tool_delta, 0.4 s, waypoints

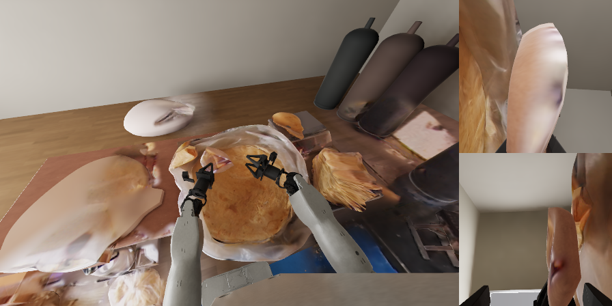R 88 545 404, -85 0 53, -2 100 -3, 61. L -87 577 397, 27 8 96, 2 -100 8, 19. Base. Head -15 50. Camera 773, 0 77 64, 100 0 0

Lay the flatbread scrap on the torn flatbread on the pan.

R497501501500499500501 L480519532499493501481
